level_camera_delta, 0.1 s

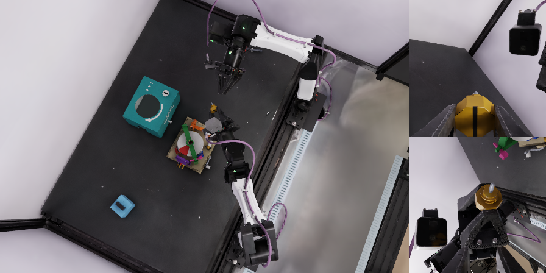R 68 1069 401, -29 49 -82, 58 77 25, 18. L 42 1117 339, -36 9 93, 77 -54 35, 25. Camera 1369, 0 98 22, 100 0 0

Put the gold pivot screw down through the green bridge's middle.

R500500500500500500499 L489508487472502509475
